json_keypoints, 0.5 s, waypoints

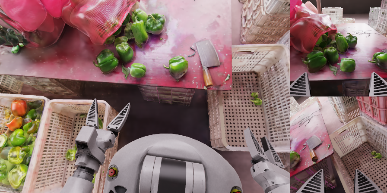R 357 -252 143, 79 4 -61, -26 -88 -40, 59. L 404 248 167, 92 -1 -38, -1 -100 -1, 118. Camera 269 19 772, 28 17 -94, 15 -98 -13
{"right": {"points": [261.8, -257.6, 216.1, 367.2, -217.6, 159.0, 346.9, -287.2, 127.5]}, "left": {"points": [293.5, 248.9, 213.0, 403.6, 178.7, 167.0, 405.3, 316.9, 167.8]}}

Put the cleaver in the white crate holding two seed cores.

{"right": {"points": [406.6, -166.3, 171.1, 499.9, -99.6, 117.7, 501.3, -173.7, 87.5]}}
